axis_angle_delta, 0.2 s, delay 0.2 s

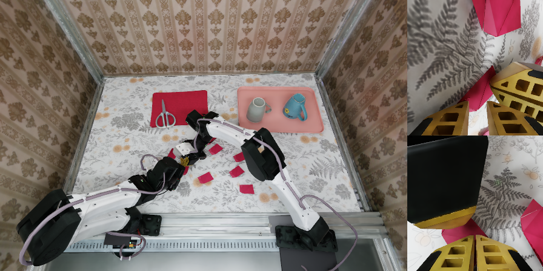R 245 148 15, -53 53 -66, 71 70 0, 0. L 207 158 21, 58 -31 -76, 67 -36 65, 14. Camera -93 20 851, 49 6 -87, 8 -100 -2

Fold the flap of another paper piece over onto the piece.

right position: -0.3 0.1 0.1; rotation: -0.93 0.17 0.32 1.0
left position: 0.3 0.0 -0.5; rotation: -0.24 0.80 0.54 0.5; gripper: 1.5
